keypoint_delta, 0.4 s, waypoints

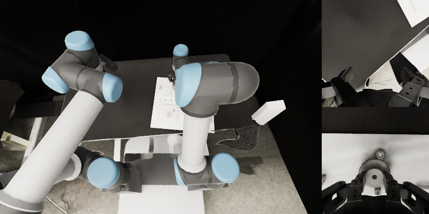R 90 899 657, 0 100 0, 100 0 -10, 31. L -269 637 417, -3 100 -2, 77 1 -64, 85. Camera 949, -2 88 47, 100 2 0

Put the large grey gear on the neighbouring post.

R500511501531501496469501502 L500500500
